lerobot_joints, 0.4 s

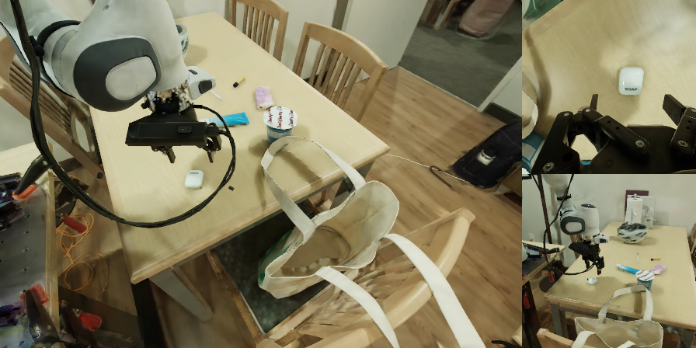R joints -8 25 11 -145 -25 170 -33, 445 59 79, 3 0 -100, -87 49 -2, 88. Camera 391 -362 515, 31 54 -78, 87 -50 0
{"j1.pos": -7.9, "j2.pos": 25.0, "j3.pos": 10.7, "j4.pos": -144.7, "j5.pos": -24.9, "j6.pos": 169.9, "j7.pos": -33.3, "grip.pos": 100}

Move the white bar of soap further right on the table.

{"j1.pos": -10.5, "j2.pos": 22.8, "j3.pos": 13.2, "j4.pos": -146.6, "j5.pos": -22.5, "j6.pos": 167.8, "j7.pos": -35.3, "grip.pos": 100}
